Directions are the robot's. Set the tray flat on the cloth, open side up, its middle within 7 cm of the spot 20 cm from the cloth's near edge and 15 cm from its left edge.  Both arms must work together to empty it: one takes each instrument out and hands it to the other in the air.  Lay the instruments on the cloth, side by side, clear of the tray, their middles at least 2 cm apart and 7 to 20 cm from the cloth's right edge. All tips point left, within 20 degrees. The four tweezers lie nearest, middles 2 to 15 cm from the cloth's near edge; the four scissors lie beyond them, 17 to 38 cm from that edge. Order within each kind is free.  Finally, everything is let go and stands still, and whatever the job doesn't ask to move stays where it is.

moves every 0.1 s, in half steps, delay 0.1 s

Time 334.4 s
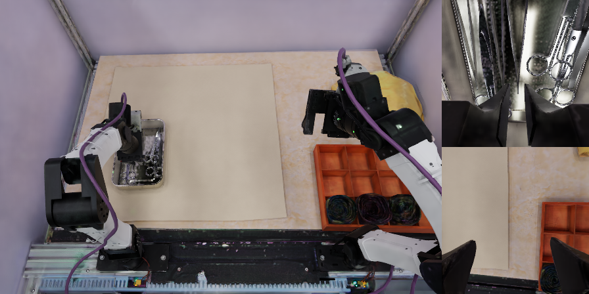C561 R556673361487569571599515504089 L424736366498595532600500506015

L500516504
L500516504
L500510504
L500504504
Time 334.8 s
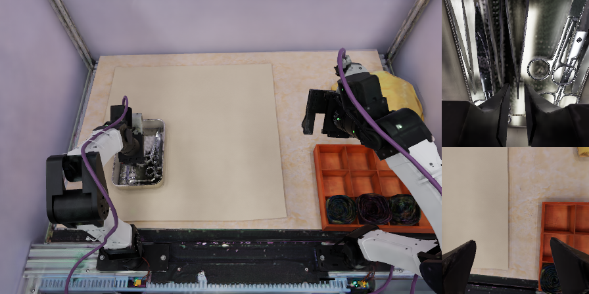C561 R556673361487569571599515504089 L424738366498595532600500506015

L500500506
L500500506
L500500506
L500500506
L500500504
hold
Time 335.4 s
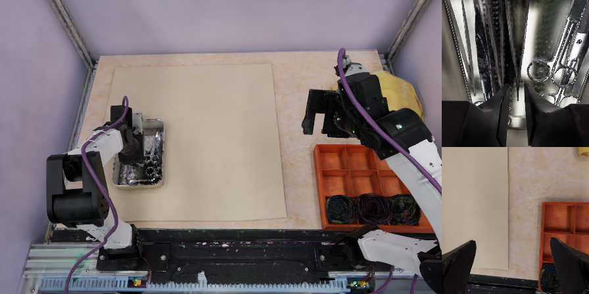C561 R556673361487569571599515504089 L424739366498595532600500506015

hold
L500504498
L500508498
L500508498
L500508498
L500506498
L500506498
L500508498
L500506498
L500506498
L500506498
L500508498498500498486
